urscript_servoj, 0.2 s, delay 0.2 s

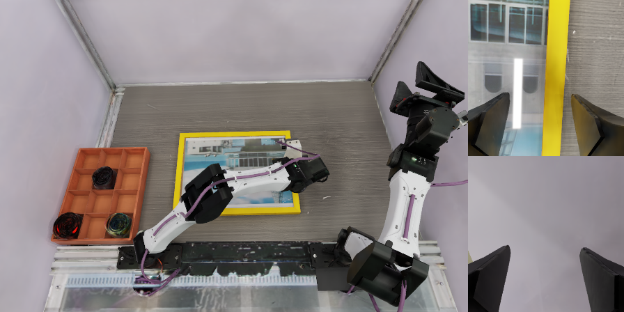R joints -28 58 54 11 -7 98, 349 -422 423, 93 -35 12, 16 8 -98, 71. L joints -69 137 113 -45 -38 -67, 265 -161 37, 67 -4 -74, 5 -99 11, 65. Camera -172 15 954, 50 2 -87, -1 -100 -2
servoj([-0.4929, 1.0044, 0.9427, 0.1872, -0.1270, 1.7186]) # right
rq_move(49) # right
servoj([-1.2082, 2.3984, 1.9757, -0.7819, -0.6609, -1.1662]) # left
rq_move(68) # left

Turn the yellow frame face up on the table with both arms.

rq_move(52) # right
servoj([-1.1908, 2.1442, 1.7849, -0.6391, -0.5305, -1.1533]) # left
rq_move(80) # left
